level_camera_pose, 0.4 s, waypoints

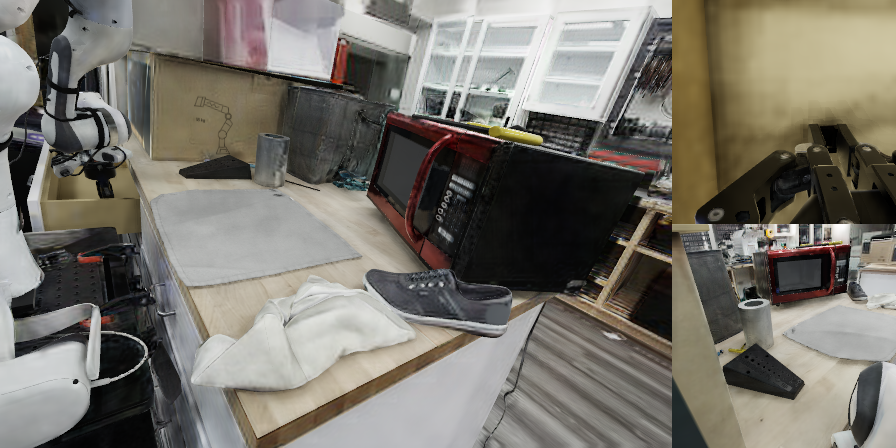R -620 453 934, 9 99 7, -65 1 76, 15. Camera 310, 7 37 93, 98 -18 0
R345613483509599507435501576015

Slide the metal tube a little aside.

R355576476507598518448488584030
